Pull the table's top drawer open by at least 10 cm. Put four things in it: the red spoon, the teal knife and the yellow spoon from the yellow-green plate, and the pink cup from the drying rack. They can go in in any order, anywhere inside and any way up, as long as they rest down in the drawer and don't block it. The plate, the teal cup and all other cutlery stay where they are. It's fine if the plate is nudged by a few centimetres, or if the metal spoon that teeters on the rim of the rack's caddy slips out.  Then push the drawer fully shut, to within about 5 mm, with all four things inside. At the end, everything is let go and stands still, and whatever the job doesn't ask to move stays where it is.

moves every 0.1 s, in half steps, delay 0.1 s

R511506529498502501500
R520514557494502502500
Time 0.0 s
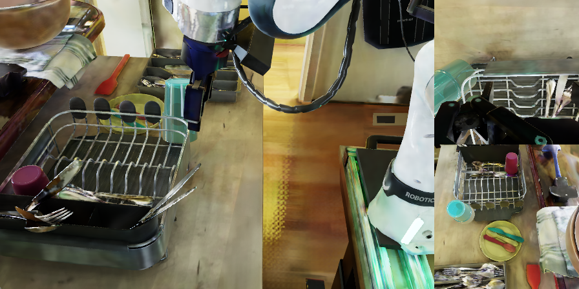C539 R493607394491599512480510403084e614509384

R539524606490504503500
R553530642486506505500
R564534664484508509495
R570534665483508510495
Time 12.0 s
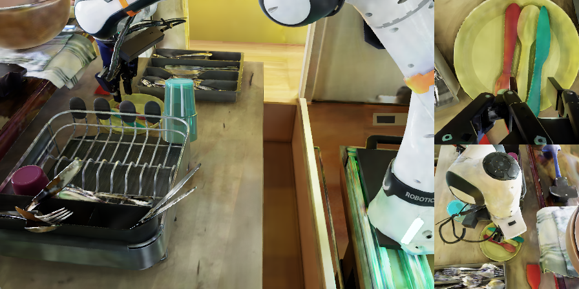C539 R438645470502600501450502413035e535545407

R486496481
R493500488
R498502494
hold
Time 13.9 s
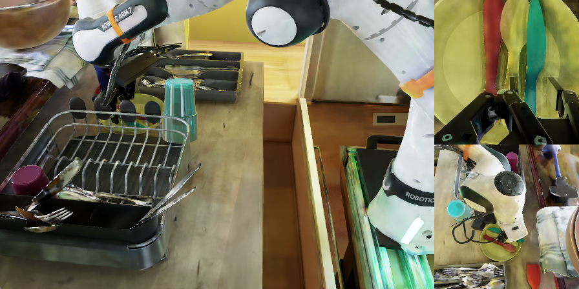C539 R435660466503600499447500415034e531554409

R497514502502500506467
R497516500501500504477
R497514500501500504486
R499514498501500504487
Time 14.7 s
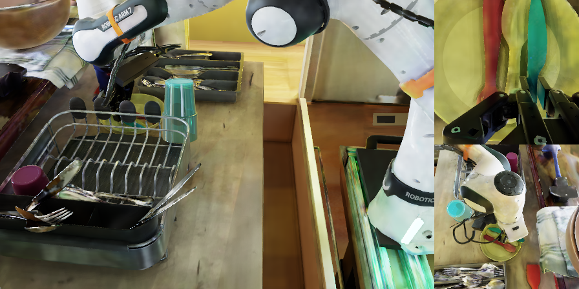C539 R434659467502600499447500415014e531553409

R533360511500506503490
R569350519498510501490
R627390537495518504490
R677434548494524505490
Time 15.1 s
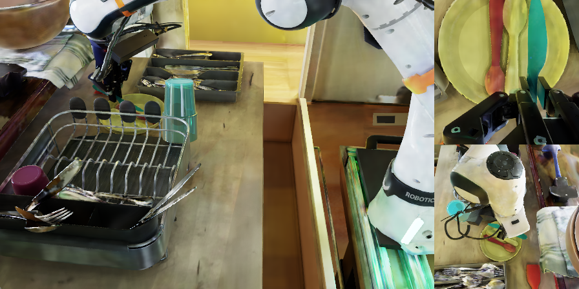C539 R435643469498600499445498417014e536545408

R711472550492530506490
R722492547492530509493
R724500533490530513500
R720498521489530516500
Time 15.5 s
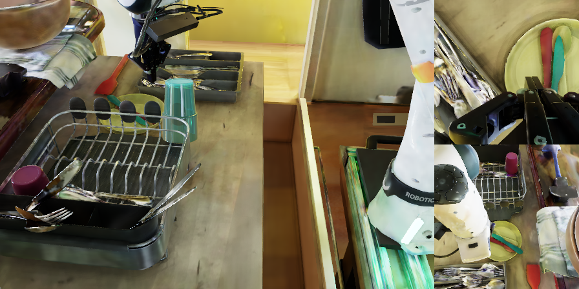C539 R461638481496600497432495427000e548531409

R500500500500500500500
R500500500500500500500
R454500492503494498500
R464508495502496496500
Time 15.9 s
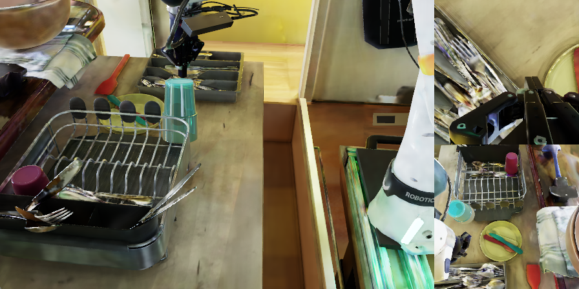C539 R476638485493600495426491433000e557524410

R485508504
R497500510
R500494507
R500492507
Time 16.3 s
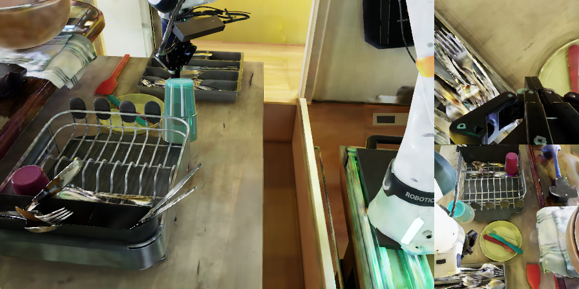C539 R472640484494600495427492432000e554526410

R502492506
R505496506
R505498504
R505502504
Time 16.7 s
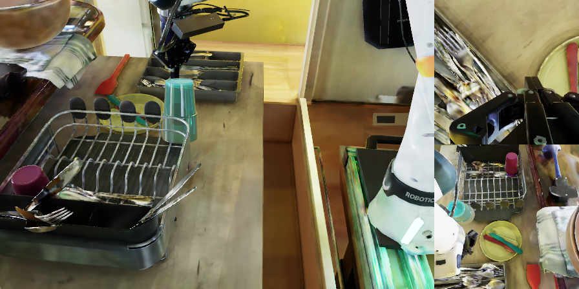C539 R472639485494600495427492433000e554526410

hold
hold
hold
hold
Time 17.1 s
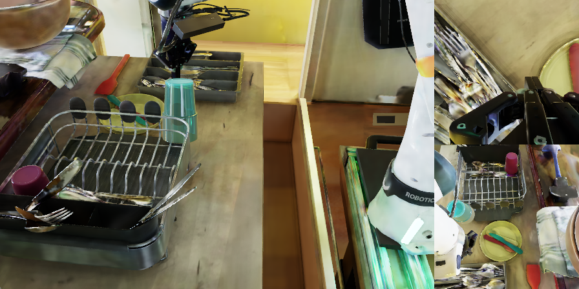C539 R472639485495600495427493432000e554526410

hold
hold
R474494492503496500514
R449488485502494499506
R407480475503490498515
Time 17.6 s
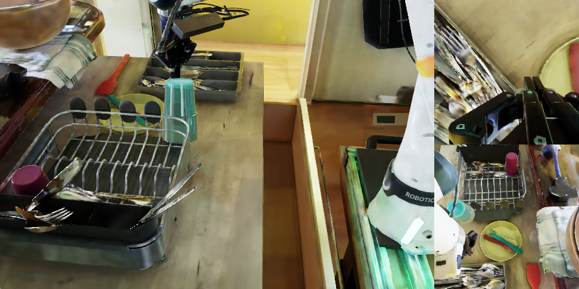C539 R471639485495600496427493432006e553527410

R375476466505488496507
R353478463505486494522
R343482462507486492513
R357510472507488492518
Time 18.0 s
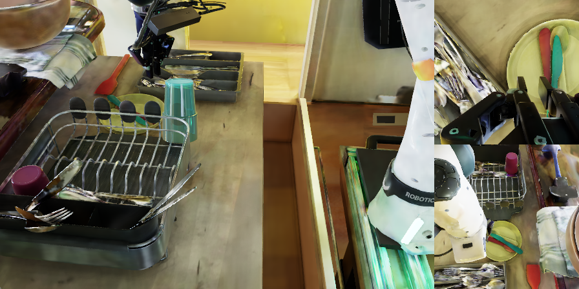C539 R455634479496600497431495428022e548532410

R374538481506490495510
R414562494505492496506
R447574502503496498500
R472554506
